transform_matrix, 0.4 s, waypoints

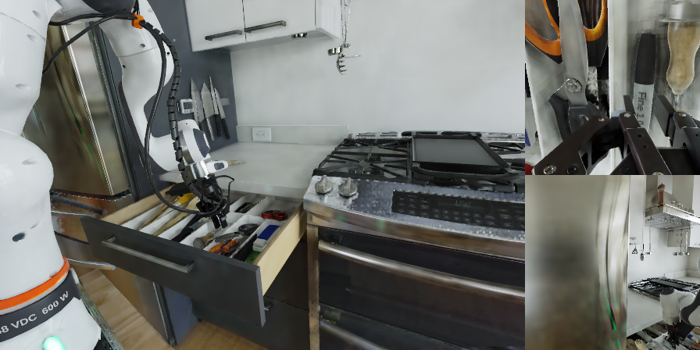R 465 116 -104, 5 -28 -96, -19 94 -28, 27. Camera 13 -510 312, 69 64 -32, 66 -75 -8
matrix: -0.981 -0.189 0.046 0.465 -0.194 0.941 -0.276 0.116 0.008 -0.280 -0.960 -0.104; gripper: 0.027

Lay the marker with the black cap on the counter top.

matrix: -0.980 -0.188 0.060 0.476 -0.197 0.947 -0.254 0.113 -0.009 -0.261 -0.965 -0.132; gripper: 0.028
